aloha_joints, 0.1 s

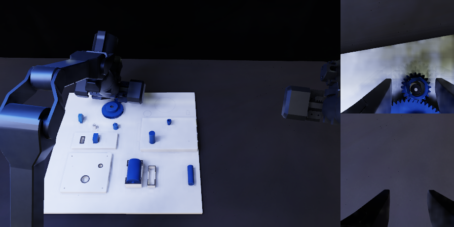R joints -8 67 57 -36 1 1, 332 -301 212, 69 -11 -71, -16 -99 0, 27. L joints -8 128 95 -29 0 0, 527 178 31, 46 -6 -88, -14 -99 0, 31. Camera -117 2 705, 65 2 -76, 2 -100 0
[-0.137, 2.233, 1.651, -0.500, -0.003, 0.002, 0.36, -0.147, 1.164, 0.999, -0.627, 0.012, 0.009, 0.32]

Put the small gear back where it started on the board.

[-0.137, 2.233, 1.651, -0.500, -0.003, 0.002, 0.08, -0.147, 1.164, 0.999, -0.627, 0.012, 0.009, 0.33]
